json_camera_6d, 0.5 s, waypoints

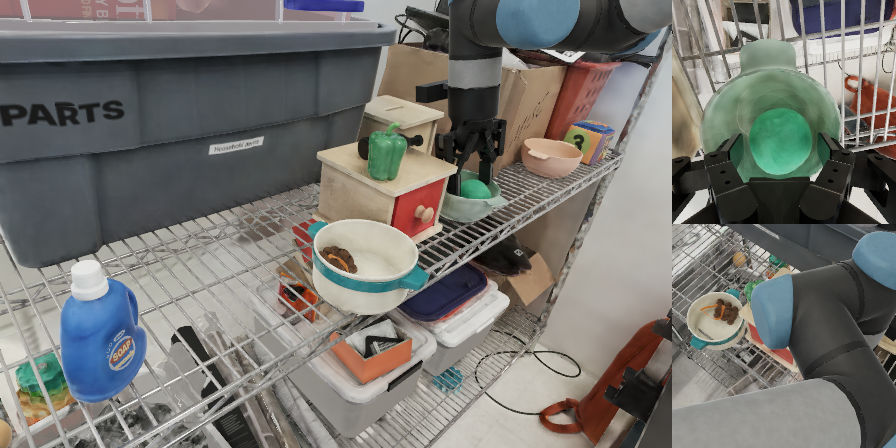R 221 -69 718, 9 90 42, 83 -30 47, 66. Camera 346, 9 -85 -51
{"arm": {"position": [0.221, -0.069, 0.718], "rotation": [-0.551, -0.303, 0.777, 0.829, -0.301, 0.471], "gripper": 0.066}}

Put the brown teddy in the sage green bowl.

{"arm": {"position": [0.236, -0.128, 0.566], "rotation": [-0.784, -0.474, 0.400, 0.594, -0.386, 0.706], "gripper": 0.056}}
